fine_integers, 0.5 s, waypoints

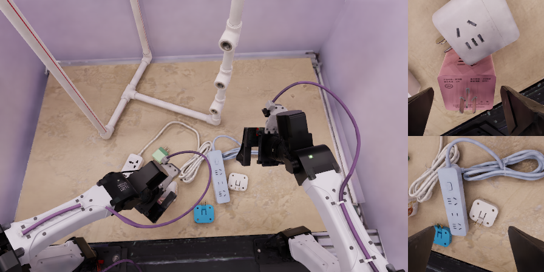R 253 -204 179, 50 34 -80, 11 -94 -33, 88. L 151 116 60, 18 -16 -97, -67 -74 0, 84. Camera -9 -49 909, 41 -2 -91, -5 -100 0
25262,-20441,17891,-26858,-277,-7475,8840,15093,11612,5988,28351,-10901,3473,8421

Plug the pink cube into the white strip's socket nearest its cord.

25239,-20447,17909,-26852,-279,-7489,8840,15151,11637,4390,28284,-10782,3500,8324
